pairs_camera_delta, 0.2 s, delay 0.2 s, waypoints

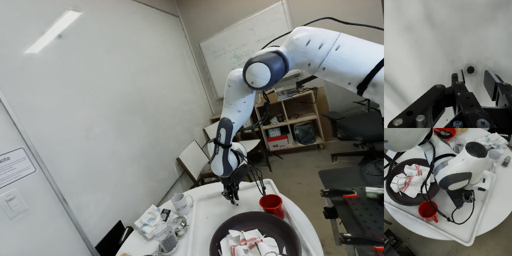R 219 366 945, 34 92 21, -63 39 -67, 32. Camera 649, -34 -92 -21

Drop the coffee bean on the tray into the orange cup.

position x=+5 y=+5 z=+0 rotation rx=-0.1 ry=+0.2 rz=-0.2 grip=+1
